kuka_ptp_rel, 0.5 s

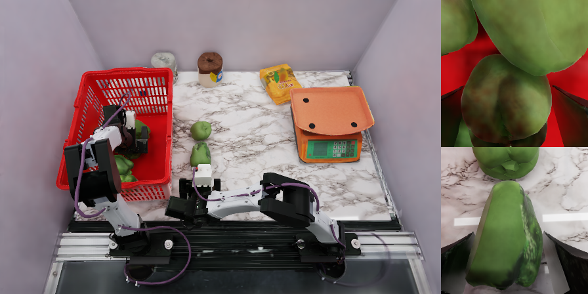R joints 80 127 83 -28 56 71, 192 116 26, 84 3 -54, 1 -100 -4, 85. L joints 14 100 57 -22 3 10, 345 390 30, 41 6 -91, 6 -100 -4, 101. Camera -159 45 959, 49 0 -87, 0 -100 0

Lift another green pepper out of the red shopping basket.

R: PTP_REL {A1 5.63, A2 -12.53, A3 1.98, A4 -13.72, A5 0.08, A6 8.08}
R: GRIP(85.5)
L: PTP_REL {A1 -0.02, A2 -0.02, A3 0.02, A4 0.04, A5 0.08, A6 0.06}
L: GRIP(101.1)
